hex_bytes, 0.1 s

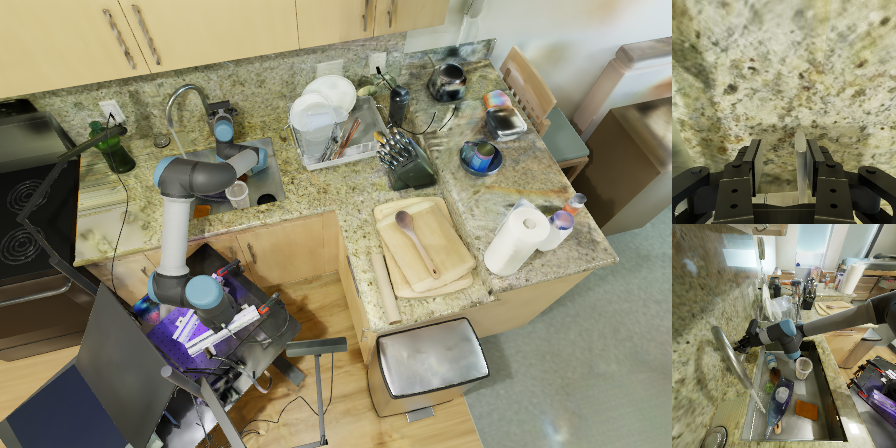R -524 1454 1469, -22 43 88, 97 0 25, 30. Camera 1592, 0 86 51, 100 0 0

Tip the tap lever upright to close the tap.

80281A7F9800800800A5A
